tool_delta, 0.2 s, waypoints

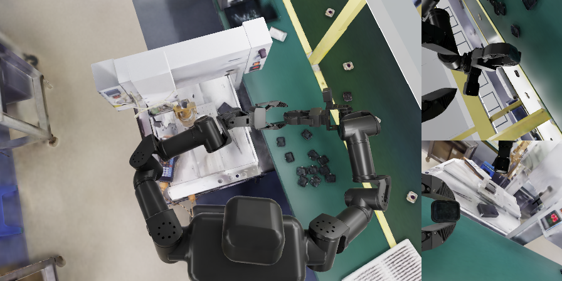R 331 1177 343, -87 48 13, 43 62 66, 37. L 288 1046 319, 97 19 16, -5 -48 88, 60. Camera 1267, -1 98 20, 100 1 0

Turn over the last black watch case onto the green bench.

R475540485473473476463 L500500500500500500501
